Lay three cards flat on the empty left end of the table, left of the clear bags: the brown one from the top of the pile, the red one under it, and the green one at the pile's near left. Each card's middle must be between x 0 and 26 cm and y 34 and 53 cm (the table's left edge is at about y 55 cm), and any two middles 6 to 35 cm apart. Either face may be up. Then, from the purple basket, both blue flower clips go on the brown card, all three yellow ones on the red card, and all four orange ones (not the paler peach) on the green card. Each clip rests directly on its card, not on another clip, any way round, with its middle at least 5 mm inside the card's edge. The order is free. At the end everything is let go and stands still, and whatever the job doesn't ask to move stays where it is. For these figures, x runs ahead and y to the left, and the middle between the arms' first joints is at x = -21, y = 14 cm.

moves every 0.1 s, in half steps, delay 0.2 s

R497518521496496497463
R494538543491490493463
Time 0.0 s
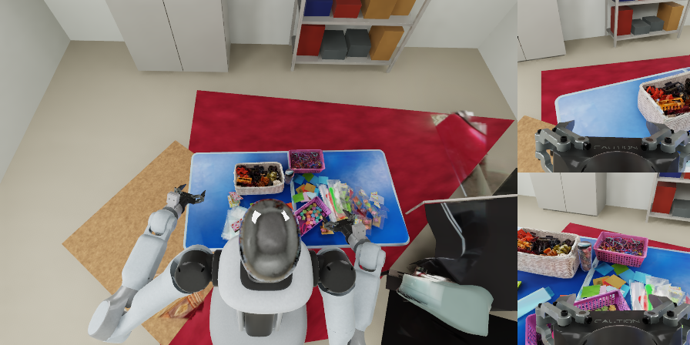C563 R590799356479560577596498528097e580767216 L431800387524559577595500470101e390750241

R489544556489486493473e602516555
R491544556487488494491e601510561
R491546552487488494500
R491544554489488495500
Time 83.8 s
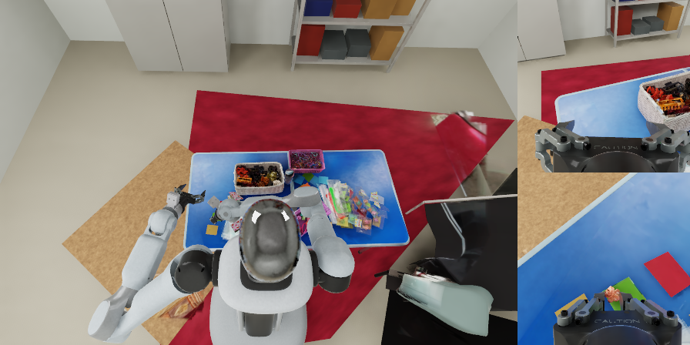C563 R444858364464592517562510578021e558761350 L431800387524559577595500470101e390750241

R502500500500500500507
hold
hold
hold
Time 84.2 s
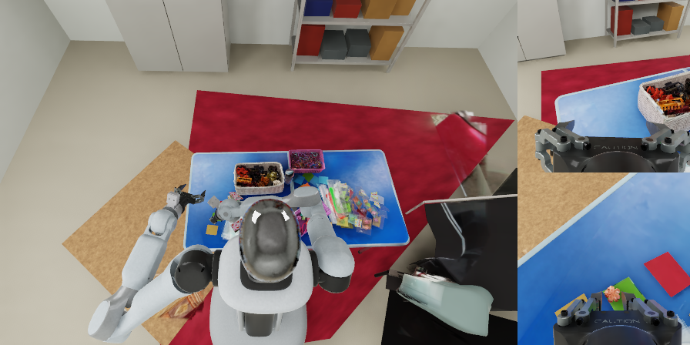C563 R444858364464592517562510578029e560761350 L431800387524559577595500470101e390750241

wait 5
R517460494
R537420489
R556410497502500502500
R568420499504502499500e572440529
R573440500e564432530
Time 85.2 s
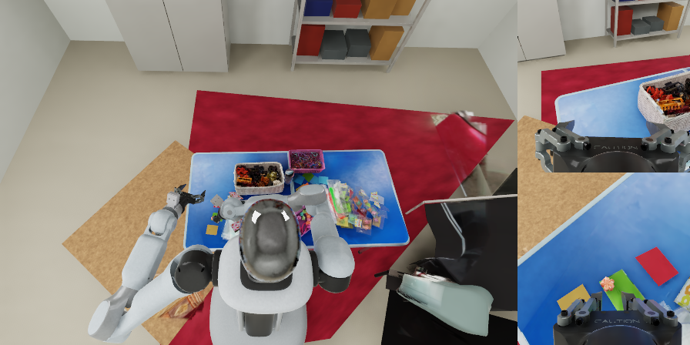C563 R452847363465592517562509578028e567757352 L431800387524559577595500470101e390750241

R565446505504500499500
R569464503502504498500
R563470500e550448510
R561476502502502498500e548440512
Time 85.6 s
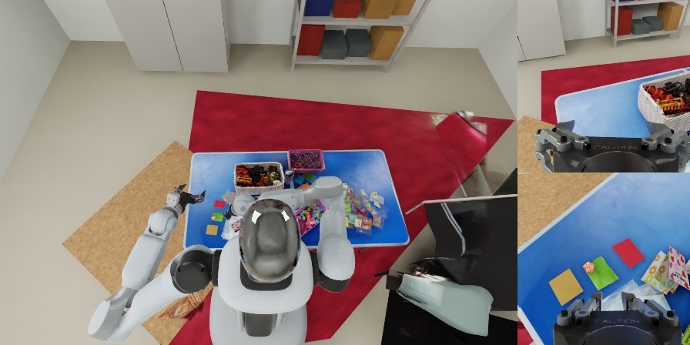C563 R469836363467593520565507576028e582745356 L431800387524559577595500470101e390750241

R570480507
R570490499502502498500
R568494499e552456493
R566498497500502498500e546450496
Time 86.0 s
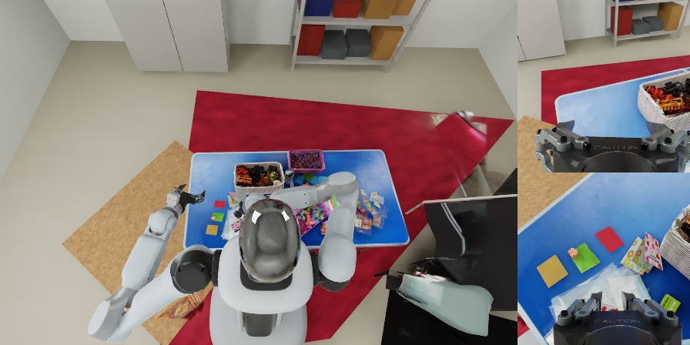C563 R481833364469593521566505575028e592738355 L431800387524559577595500470101e390750241

R571500505501504496500
R571504501
R570504497502502498500
R570502499e548462480
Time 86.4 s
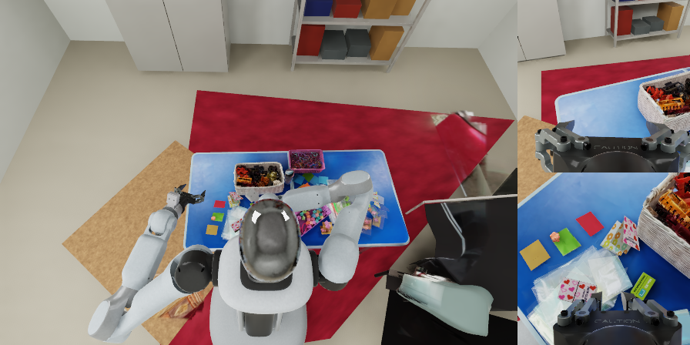C563 R495834364471593522568504573028e603731352 L431800387524559577595500470101e390750241

R568502497502502498500e544458480
R571502505504504497500
R570504499
R570504499500504498500
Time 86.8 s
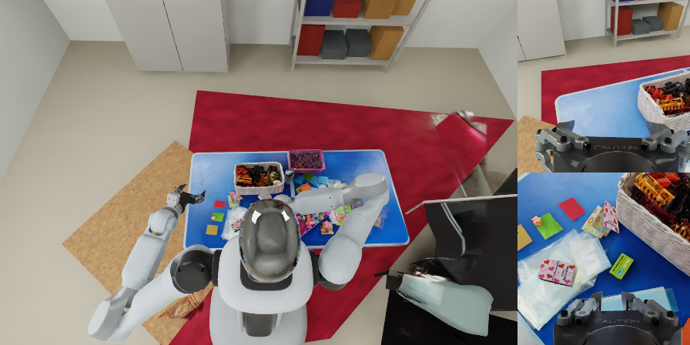C563 R512835365473593525570501572028e615724346 L431800387524559577595500470101e390750241

R570504499e542468468
R568502499502502498500e540466466
R571502503
R568502499500504498500
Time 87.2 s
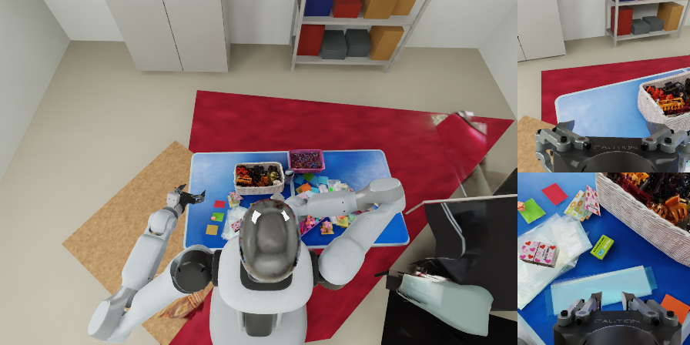C563 R525835365475593526571500570028e623720338 L431800387524559577595500470101e390750241

R573504500
R571502501502504498500
R573502500501504496500
R568502499501502496500e528474456
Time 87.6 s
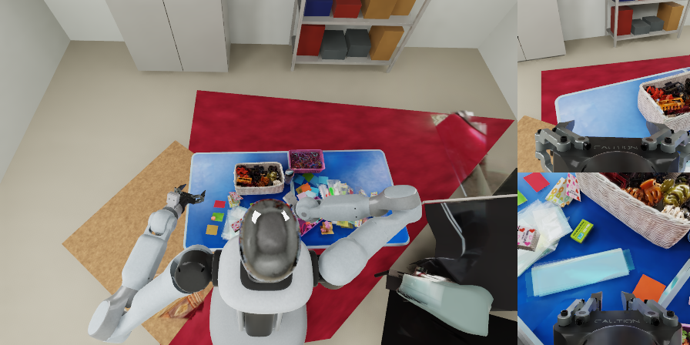C563 R540836365477593527573498568028e632715329 L431800387524559577595500470101e390750241

R571502503502504498500e528474454
R571500503502504498500
R573500502502506498500
R573502504502506498500
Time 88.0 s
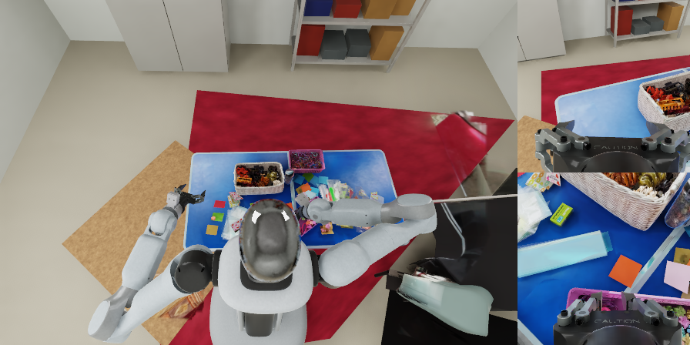C563 R555836365479593529574496567028e639711316 L431800387524559577595500470101e390750241

R575502504
R573506506501504496500
R573512506501506496500
R543508504
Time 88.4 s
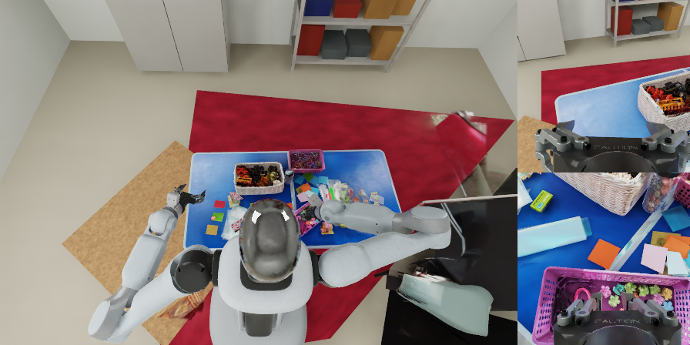C563 R570837365481593530576494565028e643709306 L431800387524559577595500470101e390750241

R526524511
R516536516
R522540511
R511534509
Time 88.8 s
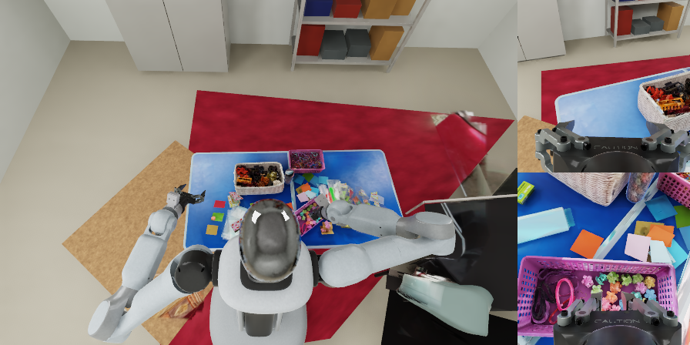C563 R574841367482593531577494564028e644709305 L431800387524559577595500470101e390750241

R501528508e487504536
R499524504
R501518506
R501514506
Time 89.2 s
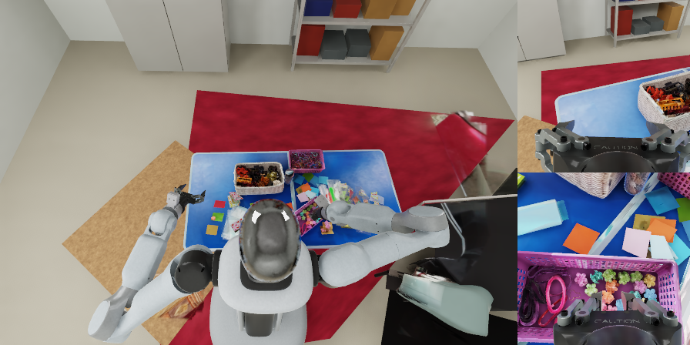C563 R575847368482593531577494564028e642710310 L431800387524559577595500470101e390750241

R501514504
R501512504
R499510506
R499510506
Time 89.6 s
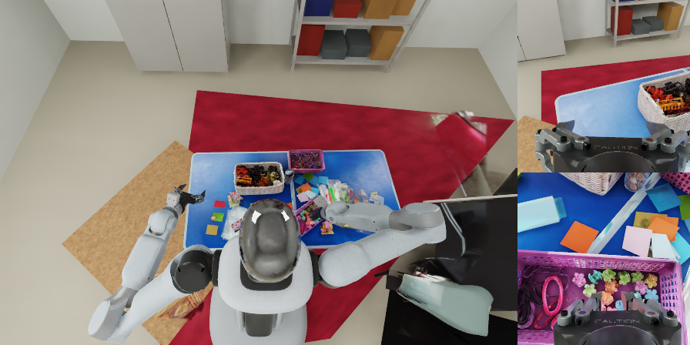C563 R575849369482594530577494564028e641711313 L431800387524559577595500470101e390750241

R499508506
R501504504
R499500504
R499500504
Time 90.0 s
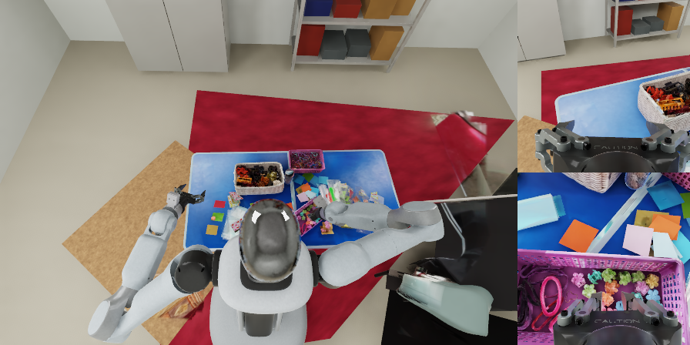C563 R575851369482594530577494564028e640712314 L431800387524559577595500470101e390750241

hold
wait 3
R500504502
R499508504
R499510504
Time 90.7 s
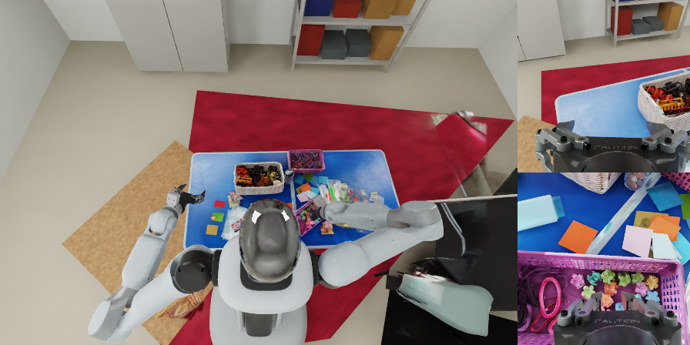C563 R575851370482594530577494564028e640712315 L431800387524559577595500470101e390750241

R498508502
R500508502
R498508502
R499510504
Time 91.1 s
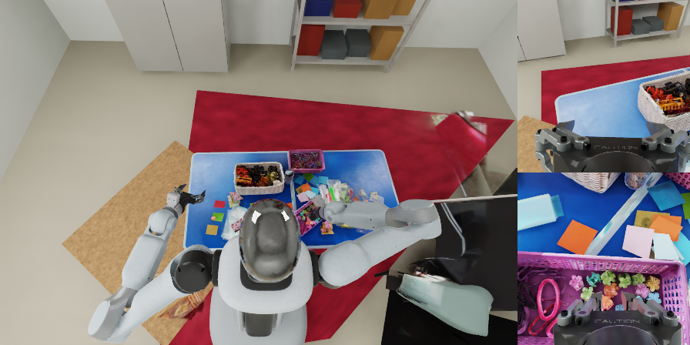C563 R574853370482594530577494564028e639713317 L431800387524559577595500470101e390750241

R498508502
R500508502
R500508502
R499508504
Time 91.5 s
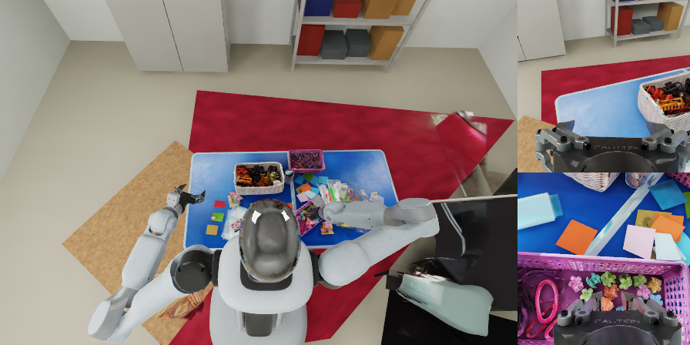C563 R574855371482594530577494564028e638714318 L431800387524559577595500470101e390750241

R499508504
R499510504
R500510502
R500508502
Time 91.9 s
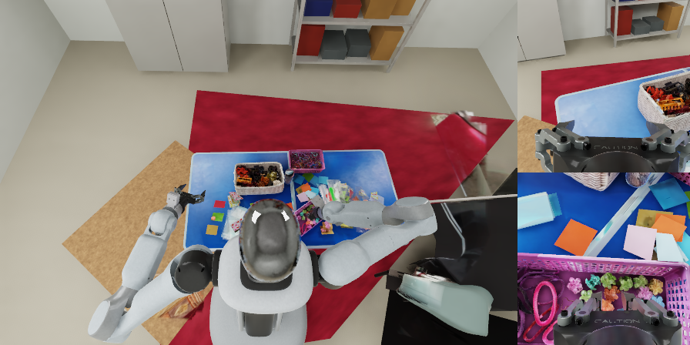C563 R574857372482594530577494564028e637715320 L431800387524559577595500470101e390750241

R500506502
hold
hold
hold
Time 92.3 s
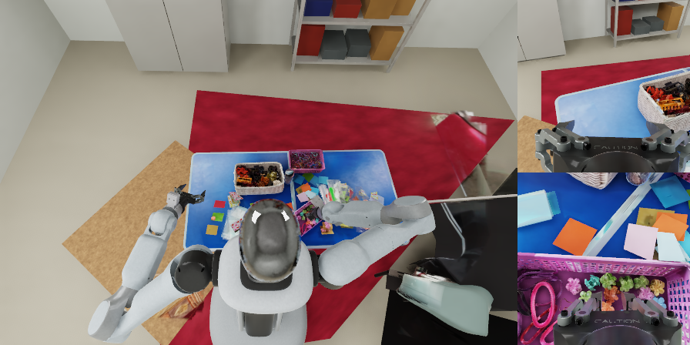C563 R574858372482594530577494564028e637715321 L431800387524559577595500470101e390750241

hold
R500500500500500498481
R500500500500500498481
R498500498500500500487
R500500498500500500489
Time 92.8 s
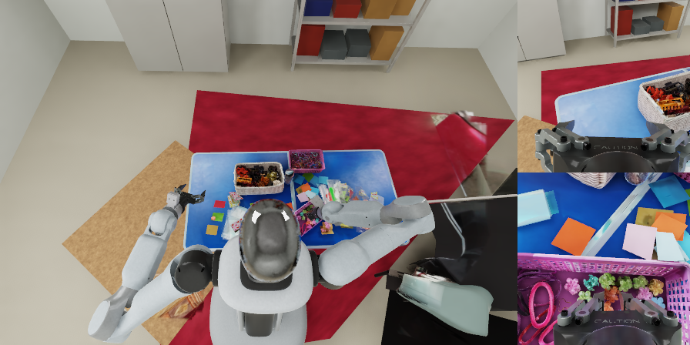C563 R574858372483594531577493564021e637715321 L431800387524559577595500470101e390750241

R500500498500500500489
R500498500500500500489
R500500500
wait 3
R500494500
R500488500
R500478502
R500472502
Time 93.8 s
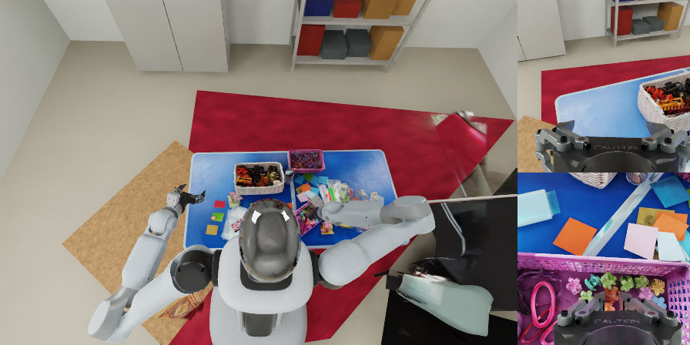C563 R574857372483594530577494564021e637715320 L431800387524559577595500470101e390750241

R498466500
R498462500
R488434500
R480406499
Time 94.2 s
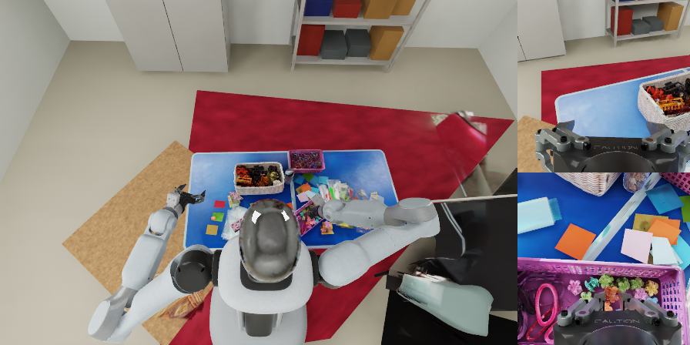C563 R574850372483594530577493563021e639712316 L431800387524559577595500470101e390750241

R450426503502488502490
R430458505504478501490
R453484498500484502490
R454494500500486502490
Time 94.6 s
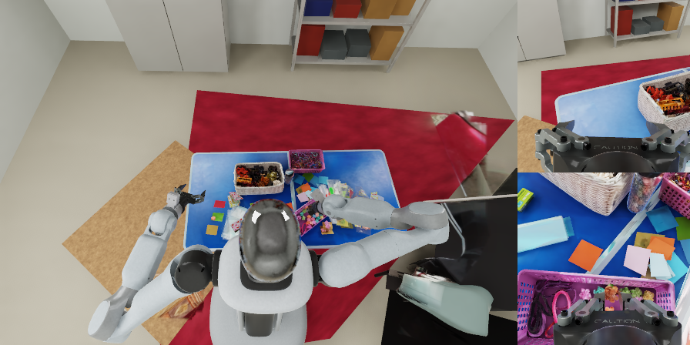C563 R566837372481594530572493569021e641708313 L431800387524559577595500470101e390750241

R442498502502482500490
R428500502502478500490
R425502498500476500490
R425502498500476500490
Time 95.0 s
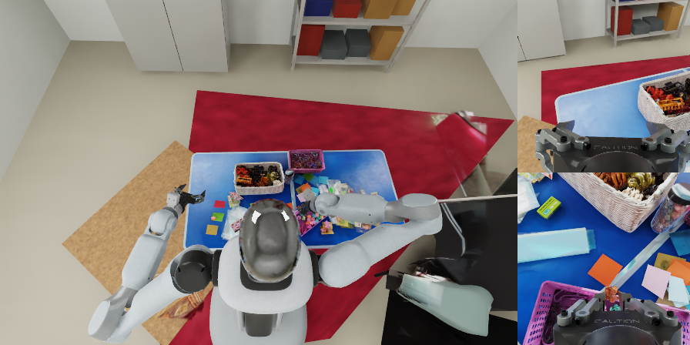C563 R552836371476593527562493578021e635708323 L431800387524559577595500470101e390750241

R429504499502478500490
R429506499502478500490
R429506499500480500490e446494564
R430506501500480502490e442492564
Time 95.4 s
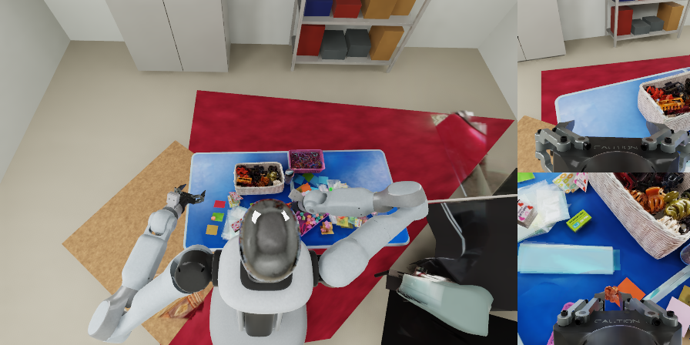C563 R537837371472593523548493587021e626708336 L431800387524559577595500470101e390750241

R432506501502480500490
R434510501502482500490
R429510499502482500490
R432510501502484500490
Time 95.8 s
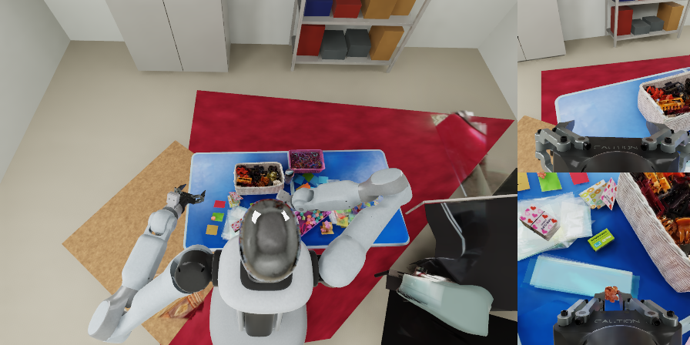C563 R524838370469593520537492593021e617708346 L431800387524559577595500470101e390750241

R428508502500484500490e432498547
R430510501500482500490e425494546
R432508505502480500490
R434510505502482500490
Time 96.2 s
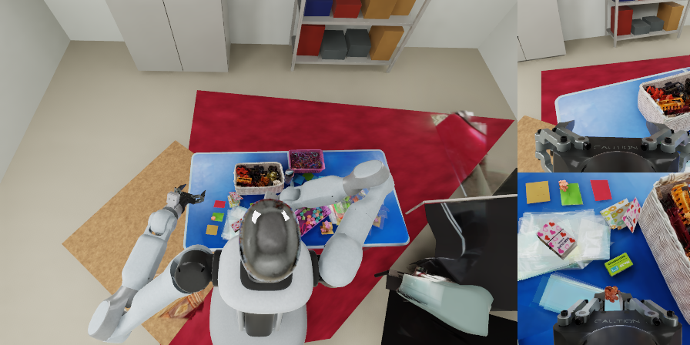C563 R509840369466593516525492597021e604710354 L431800387524559577595500470101e390750241

R430510503502482500490
R430510501502482500490
R430510503502484500490e429504526
R430510503502486500490e430506521
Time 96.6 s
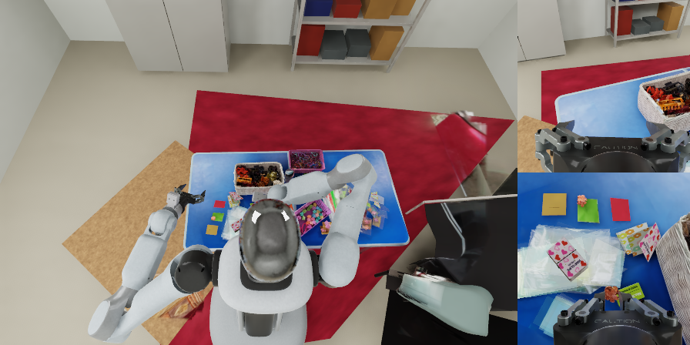C563 R493842369464592512510491599021e589711361 L431800387524559577595500470101e390750241

R430510501502484500490
R430510503500482500490
R428510504500482502490
R428510508502482502490e446526507
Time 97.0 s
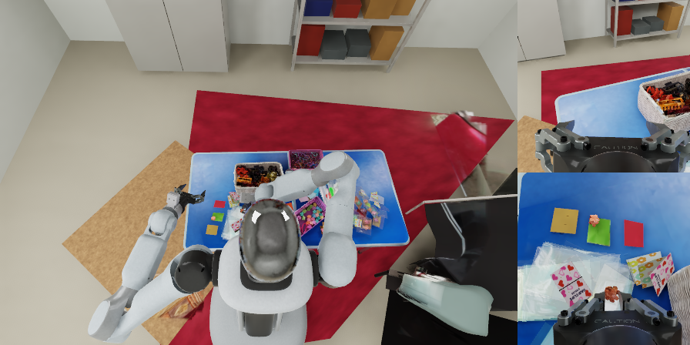C563 R480843368463592508499491600021e577713365 L431800387524559577595500470101e390750241

R428510504502480500490e448530505
R426510504502478500490
R426508504502474502490
R459506508502484502490e474522499
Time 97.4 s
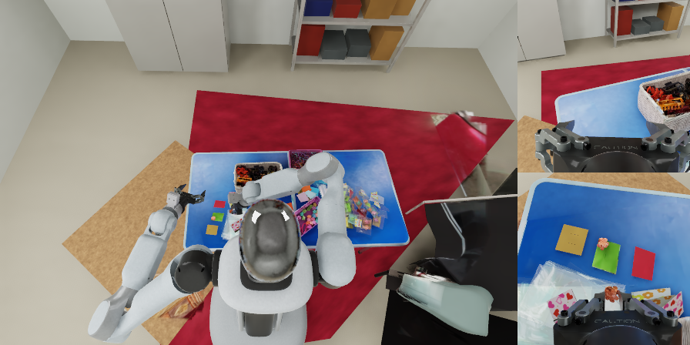C563 R465845368461592503484491598021e566717366 L431800387524559577595500470101e390750241

R469510508502490500490e485532496
R462510501500490500490
R452504500500490500490
R472504502
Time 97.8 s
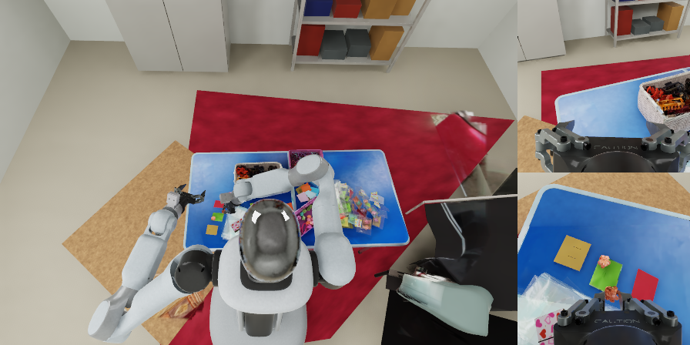C563 R456846368461592499472489595021e560723365 L431800387524559577595500470101e390750241

R478510501500498502490
R482514500
R483516496
R486512500498498500490
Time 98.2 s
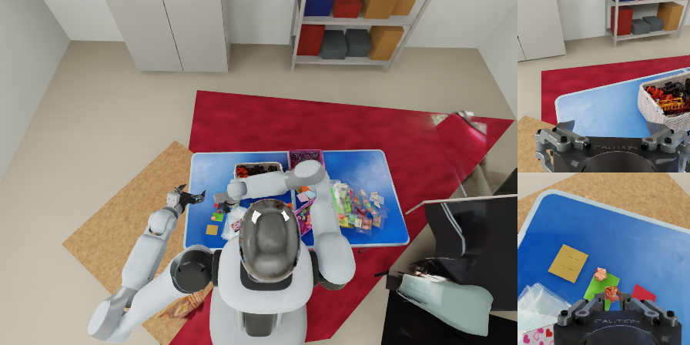C563 R451849369461592498469488594021e559732363 L431800387524559577595500470101e390750241

R488510500
R488510502
R490508499
R490508499
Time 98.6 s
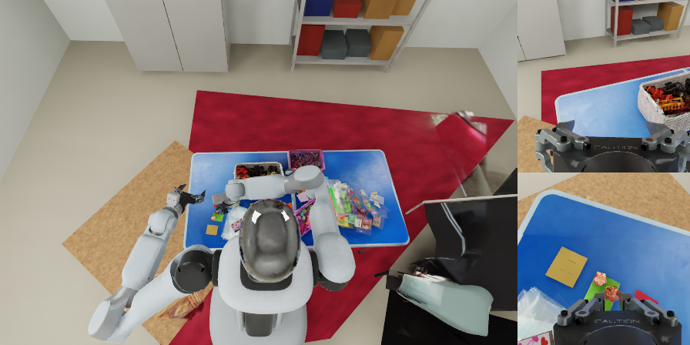C563 R449850369461592497468489594021e559739361 L431800387524559577595500470101e390750241

R490508499500498500490
R494506497
R496502499
hold
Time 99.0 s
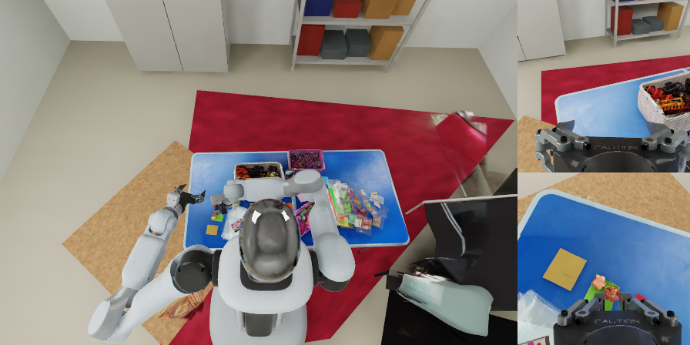C563 R448852368461592497467489594021e559743360 L431800387524559577595500470101e390750241

hold
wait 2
R500506500
R500510498
R502510498
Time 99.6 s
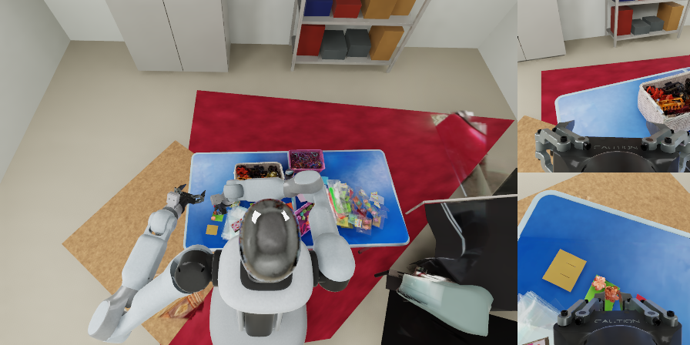C563 R448852369461592497467489594021e559745359 L431800387524559577595500470101e390750241

R500506498
R500508500
R500512500
R500512498
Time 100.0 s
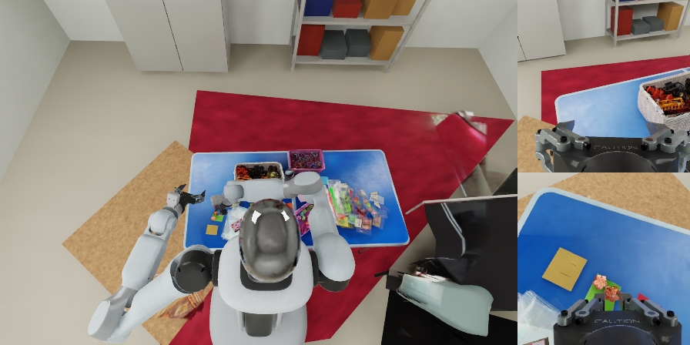C563 R448854369461592497467489594021e559746359 L431800387524559577595500470101e390750241

R498508498
R498508498
R498508498
R500508498
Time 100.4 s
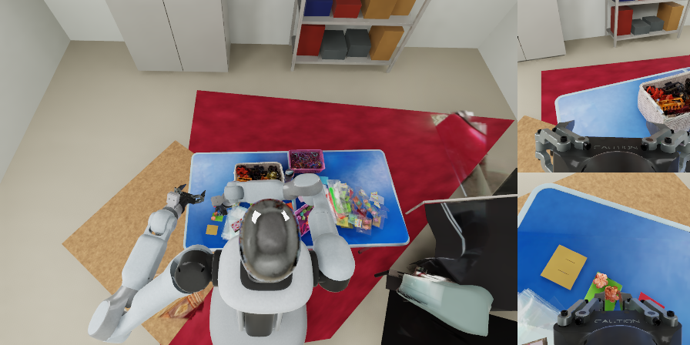C563 R448856368461592497467489594021e559748358 L431800387524559577595500470101e390750241

R498506500
R498508500
R498508498
R500508498
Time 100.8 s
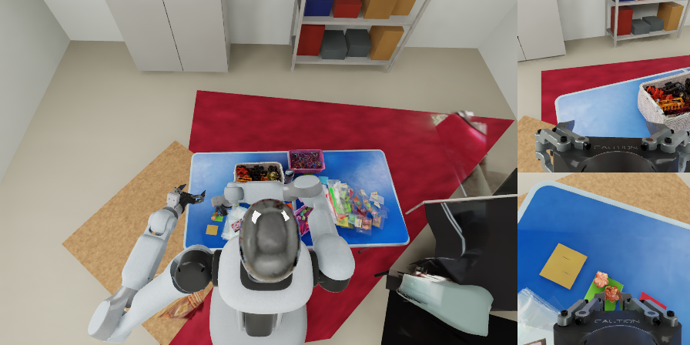C563 R448858368461592497467489594021e559751356 L431800387524559577595500470101e390750241

R498508500
R500500500
R500500500
hold
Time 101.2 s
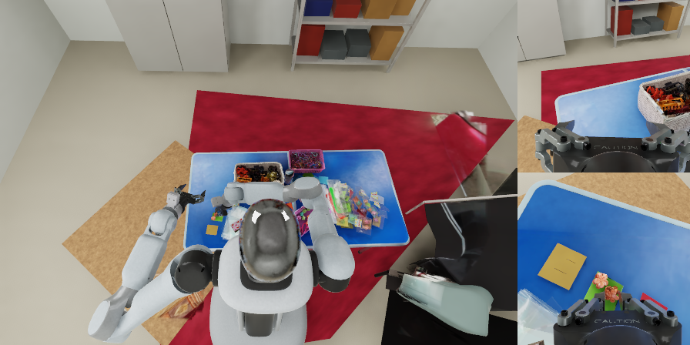C563 R447858368461592497467489594021e559752356 L431800387524559577595500470101e390750241

hold
R502500500500500500514
R502500500500500500508
R500500500500500500505
